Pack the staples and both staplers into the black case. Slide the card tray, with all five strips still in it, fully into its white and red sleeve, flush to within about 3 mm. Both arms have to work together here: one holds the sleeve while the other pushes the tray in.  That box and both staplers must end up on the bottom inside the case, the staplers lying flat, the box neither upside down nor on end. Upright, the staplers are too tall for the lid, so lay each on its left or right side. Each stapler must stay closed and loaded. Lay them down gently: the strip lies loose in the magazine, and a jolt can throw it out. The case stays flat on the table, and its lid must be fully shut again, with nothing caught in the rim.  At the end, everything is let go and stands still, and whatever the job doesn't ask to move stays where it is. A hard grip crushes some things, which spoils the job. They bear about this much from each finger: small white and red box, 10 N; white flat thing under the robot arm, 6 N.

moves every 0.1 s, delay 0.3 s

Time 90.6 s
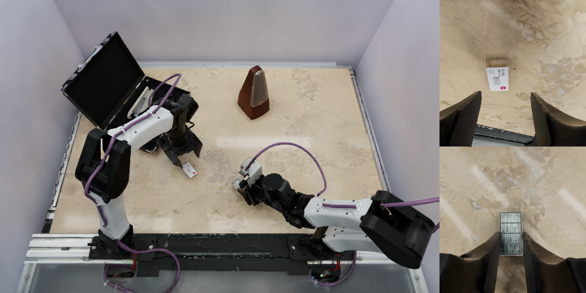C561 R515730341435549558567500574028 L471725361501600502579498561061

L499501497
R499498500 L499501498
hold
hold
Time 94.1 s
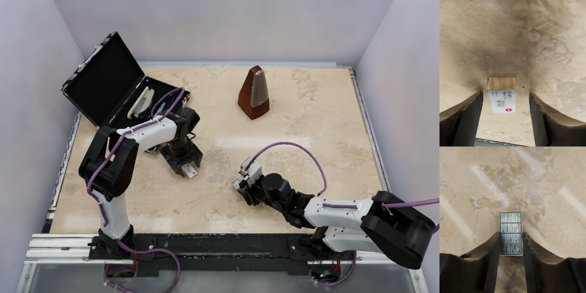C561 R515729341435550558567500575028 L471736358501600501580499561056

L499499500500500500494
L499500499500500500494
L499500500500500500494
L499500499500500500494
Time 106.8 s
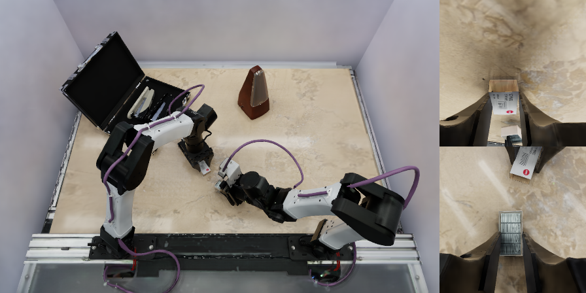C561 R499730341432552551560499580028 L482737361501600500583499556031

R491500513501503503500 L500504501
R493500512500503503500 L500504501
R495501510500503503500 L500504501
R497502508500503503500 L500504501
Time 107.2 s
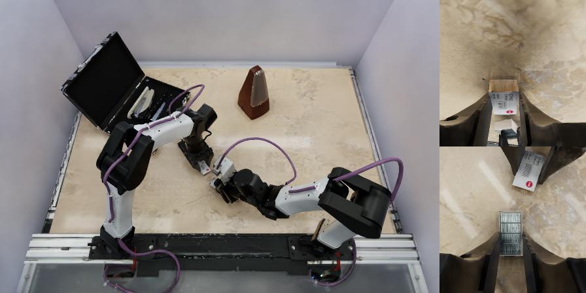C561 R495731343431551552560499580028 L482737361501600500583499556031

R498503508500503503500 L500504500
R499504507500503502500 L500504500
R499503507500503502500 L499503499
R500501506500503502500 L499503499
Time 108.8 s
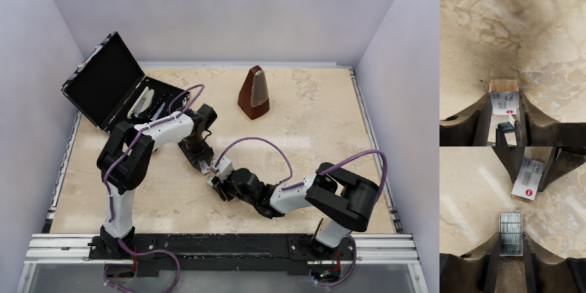C561 R494733345431549553562501579028 L483737362501600501583499556031

L499502499
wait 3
R500502501498500497500
R499502504496501495500 L499502499
R498503505495501493500
R496502507494501492500
R497503505493501492500
R499507504492502490500
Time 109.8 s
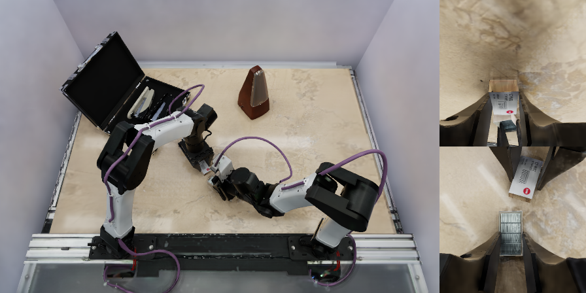C561 R494733346433551554563500578028 L483737362501600500583499556031

R499510502491501489500
R499511500490500488500
R499511501491500489500
R497508503492500491500
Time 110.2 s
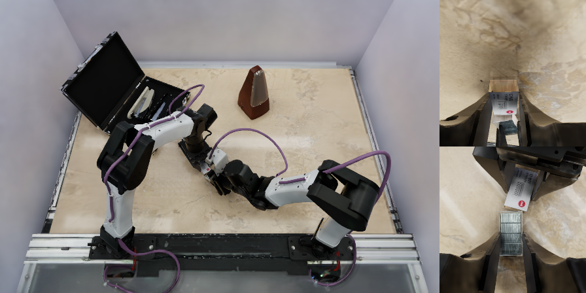C561 R491732349437557553564500577028 L483737362501600500583499556031

R498506501495499495500
R499504498498499499500
R499503498501499503500
R499502498503499505500
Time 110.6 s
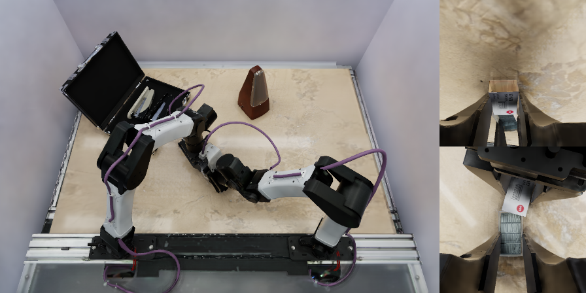C561 R491733351442564550565499576028 L483737362501600500583499556031

R501502500503499505500
R503502502502499503500
R505502503
R507503503
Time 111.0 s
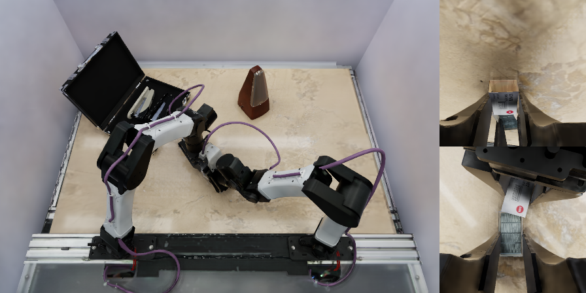C561 R491733351440561551565500576028 L483737362501600500583499556031

R506504501
R506503501
R505503501
R505503501
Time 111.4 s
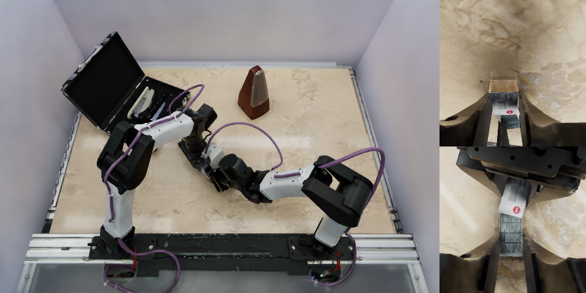C561 R491733352439560551565502576028 L483737362501600500583499556031

R506503501
R506503501
R505503501
R505503501
R505503501
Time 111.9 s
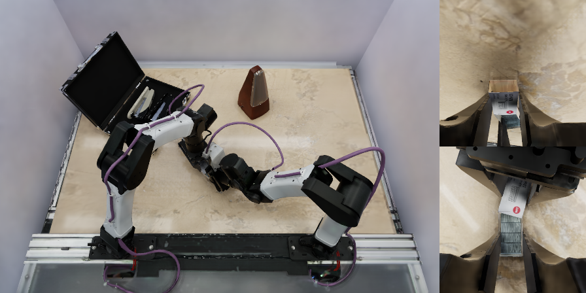C561 R491733352438560551564502576028 L483737362501600500583499556031

R505503501
R505503501
R504503501
R504503501
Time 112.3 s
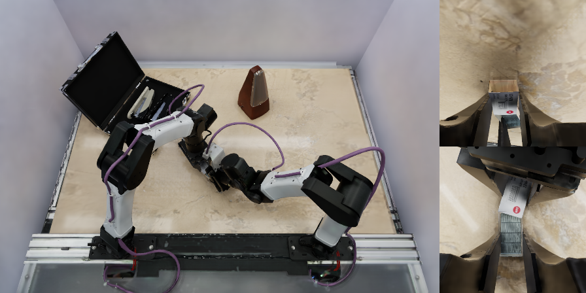C561 R491734352437559550563501577028 L483737362501600500583499556031

R504502501
R504503500
R504502500
R504502501
R504502500
R504502500
R503502500
R503502500
R503502500
R503502500
R503502500
R503502500
R503502500
R501502501500499500500
R499502503500498500500
R497502503500502500500
R495501503500506500500
R493501503500511500500
R492501504500515500500
R490501505500517500500 L498501498
R488501506500518501500 L498501498
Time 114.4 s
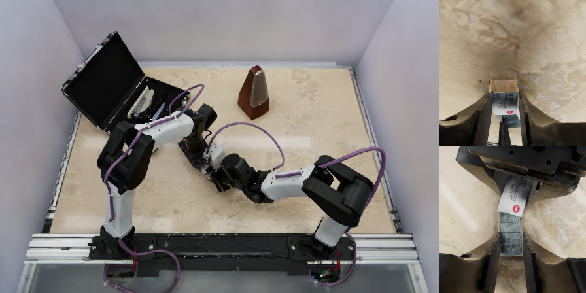C561 R492734352439560552565501576028 L483737362502600501583498556031

R487501506500519501500 L498501498
R486500507500519502500 L498501498
R487499507500516502500 L498501498
R487499507501512503500 L498501498
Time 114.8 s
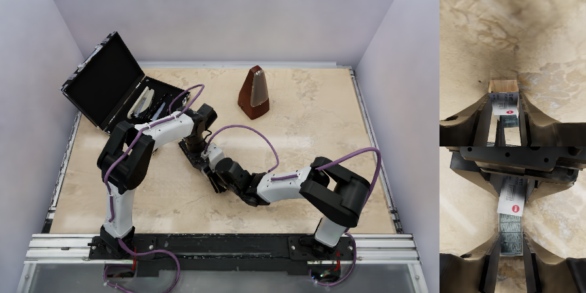C561 R491734352448561560575500566028 L483737362502600501583498556031

R489499506501508503521 L498501498
R489499506501505503520 L498501498
R488498505501503503515 L498501498
R482498499499499505500 L498501498
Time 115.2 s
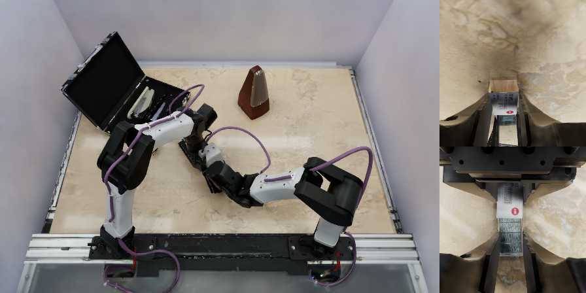C561 R490735352456562565582499557032 L483737362502600501583498556031

R481498499499498505500 L498501498
R481498499499498505500 L498501498
R487499491500497505500 L498501498
R493499484500496505500 L498501498
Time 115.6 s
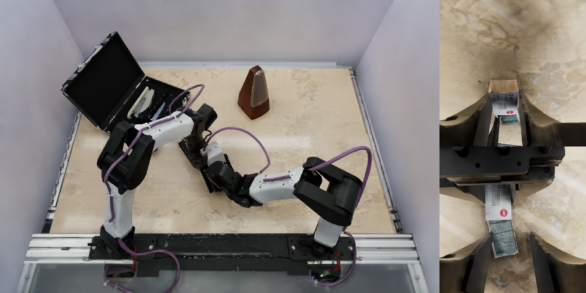C561 R492734354460561568585497552048 L483737362502600501583498556031

R499500478500495505500 L498501498
R500500479500495505500 L498501498
R502500477499495503500 L498501498
R501500476499494503500 L498501498
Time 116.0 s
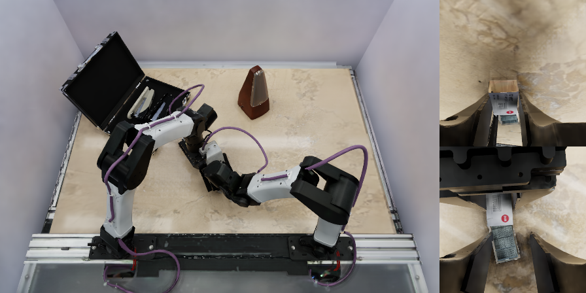C561 R491734355461559570586497550048 L483737362502600501583498556031

R501500476498494503500 L498501498
R501501476498493503500 L498501499
R500501476498493502500 L498501498
R500501476498493502500 L498501499
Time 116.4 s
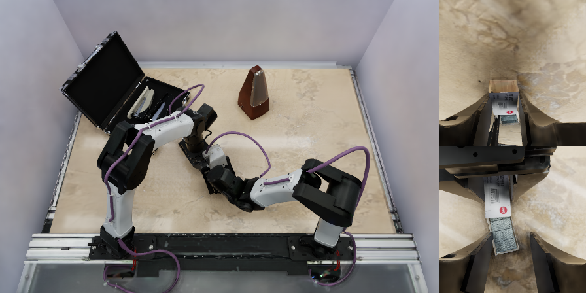C561 R493734352460557572587497550048 L483737362502600501583498556031

R500501477498493502500 L498501499
R499501479497493502500 L498501499
R497501482497493502500 L498501499
R496501483497493502500 L498501499
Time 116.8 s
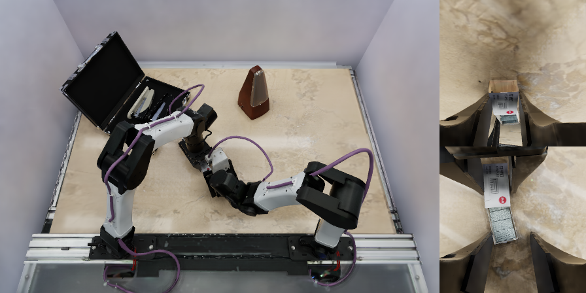C561 R495734350460556572587497550048 L483737362502600501583498556031

R496501484497493502500 L498501499
R496501483497493502500 L498501499
R495501485497493502500 L498501498
R494501489497494502500 L498501498
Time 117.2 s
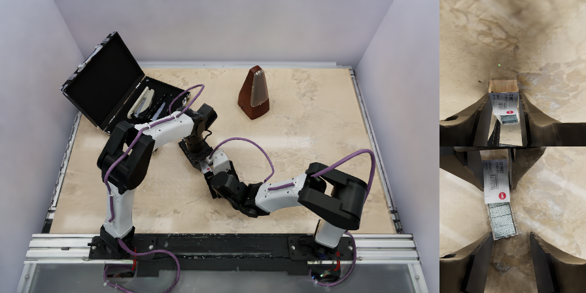C561 R495734349460556572587497550048 L483737362502600501583498556031

R494501493498496502500 L498501499
R496500496499497501500 L498501499
R497500497 L498501498
R498500498 L498501499
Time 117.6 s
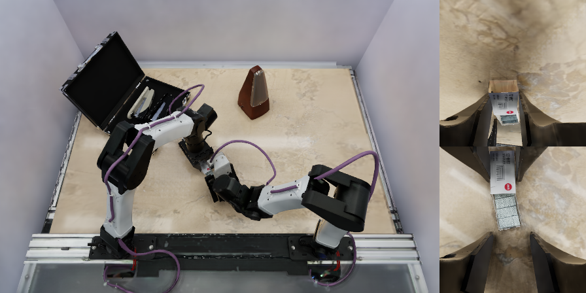C561 R495735346457557570585499553048 L483737362502600501583498556031

L499501499
L498501499
L498501499
R499500500500500500495 L498501499
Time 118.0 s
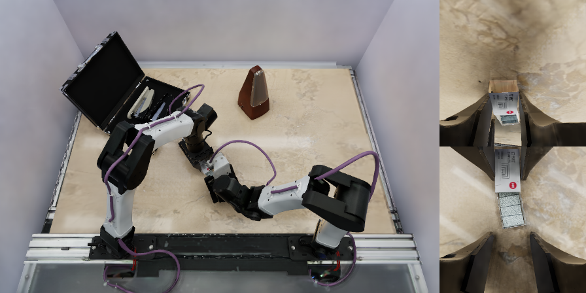C561 R495735346455557569584500554048 L483737362502600501583498556031

R499500500500500500495 L499501499
R499500500500500500495 L498501499
R500500501500501500495 L498501499
R500500501500501500495 L498501499
R500500501500501500495 L498500499
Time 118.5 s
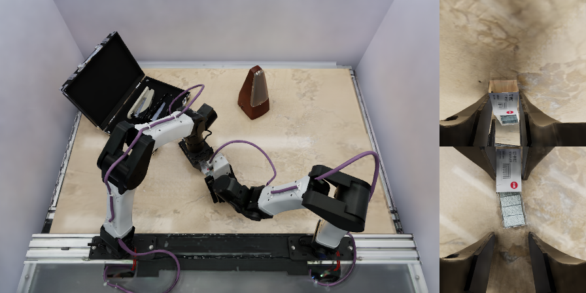C561 R494735345455557569583500555043 L483737362502600501583498556031

R500500501500501500495 L498501499
R500500501500501500495 L499501499
R500500501500501500495 L499501499
R500500501500501500495 L498500499
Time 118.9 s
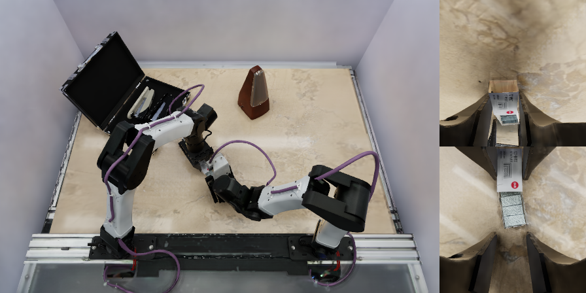C561 R494735345455557568583500555037 L483737362502600501583498556031

R500500501500501500495 L498501499
R500500501500500500495 L498501499
R500500501500500500495 L499501499
R500500500500500500495 L499500499
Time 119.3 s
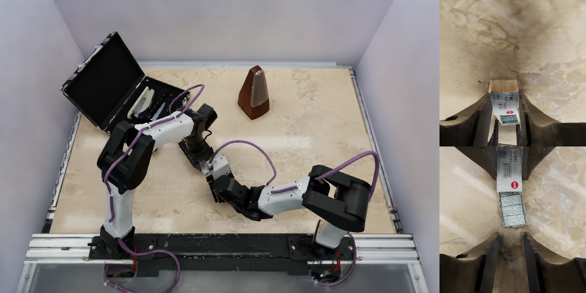C561 R494735345455557569583500555030 L483737362502600501583498556031

R499500500500500500495 L498501499
R499500500500500500495 L498501499
L498501499
L498501499
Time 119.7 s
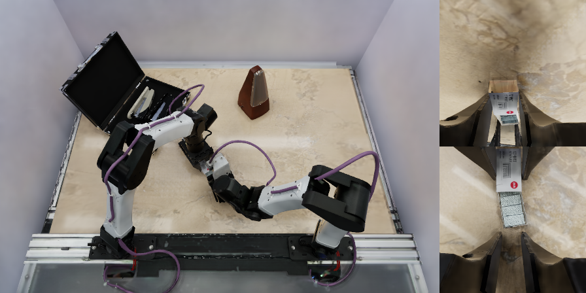C561 R494735345455557569584500555024 L483737362502600501583498556031

L498501499
L499500499
L499501499
R500501502 L499501499
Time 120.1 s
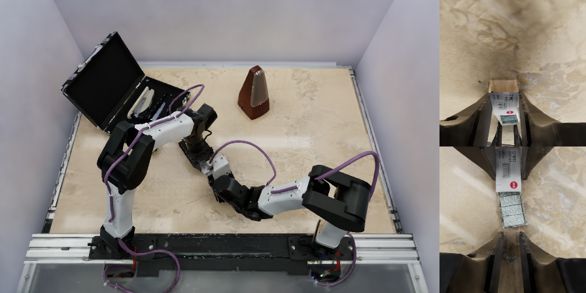C561 R494735345455557569584500555022 L483737362502600501583498556031

R501502504500499500500 L498500499
R502503506 L498500499
R503503508500498500500 L498501499
R499504508 L498500499
R497504508 L498500499
R496504509 L498501499
R496504509 L499501499
R496505510 L499501499
R496505511 L498500499
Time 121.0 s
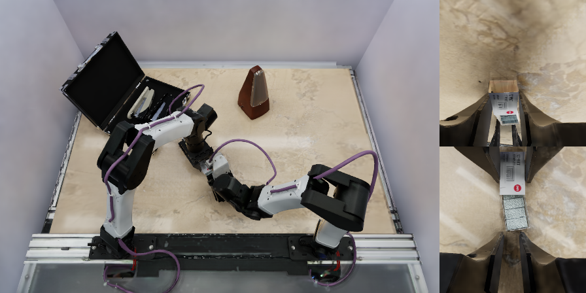C561 R492735346452557567582502557021 L483737362502600501583498556031

R495505511 L498501499
R497505511
R501505509 L500500498
R505505507 L500500498
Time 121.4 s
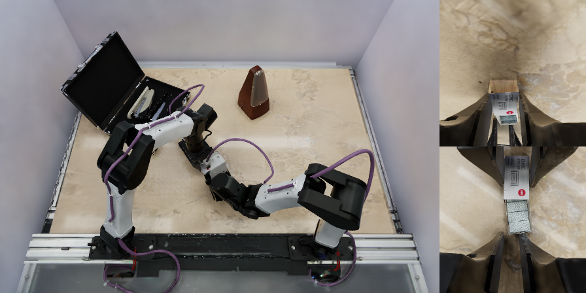C561 R490735347452557567582501557021 L483737362501600501583498556031

R506505507 L500500498
R506505507 L500500498
R506505506
R506505505 L499500498
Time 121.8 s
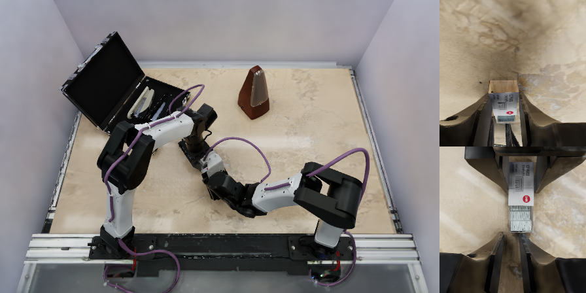C561 R489734347451556567582502558021 L483737362501600501583498556031

R506505503
R506505503
R506505503 L500500498
R506505502 L500500498
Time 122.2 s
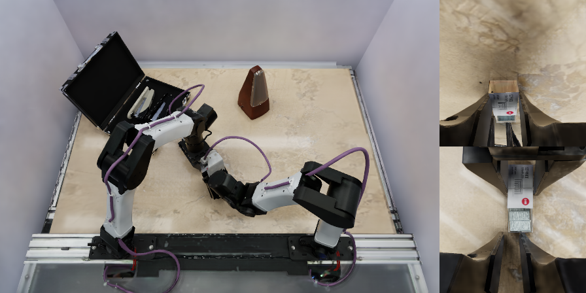C561 R489734348451556567582503558021 L483737362501600501583498556031

R506505501500501497500
R506505501
R506505501
R506505501
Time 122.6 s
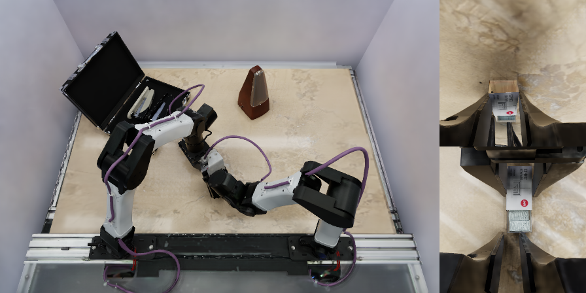C561 R489734349451556567582502557021 L483737362501600501583498556031

R505505500
R505505500
R506505500
R506505500
R505505500
R507504501
R508504502
R509503503500502497500
R511503504500502497500
R509503503500502497500
R508503503500502497500
R505503504
R503503506
R502503507
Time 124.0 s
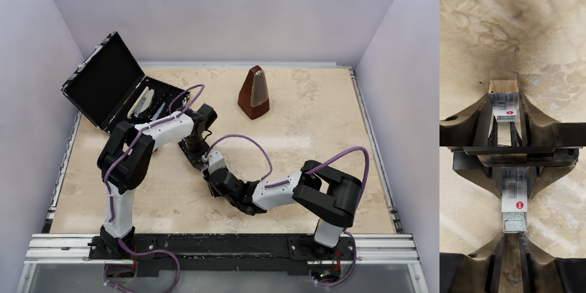C561 R490734350452556568582502557021 L483737362501600501583498556031

R501503507
R500504508
R500504507
R502504506
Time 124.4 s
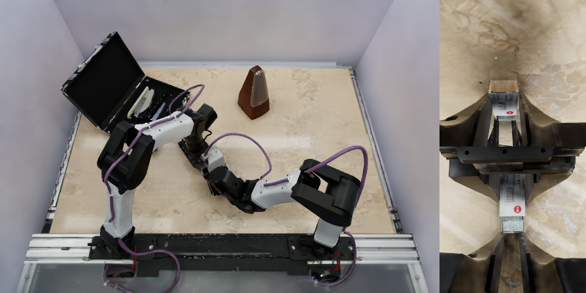C561 R489734352453556568583502556021 L483737362501600501583498556031

R504504503
R504504500
R504504499
R504504499
